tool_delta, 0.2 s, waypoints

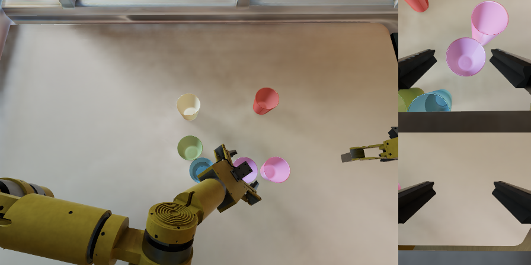R 447 596 85, 1 100 -1, 100 -1 1, 91. L 122 607 61, 43 87 26, 54 -1 -84, 89. Camera 703, -1 96 26, 100 1 0

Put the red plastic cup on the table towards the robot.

R500500500500500500500 L497473455500500500502
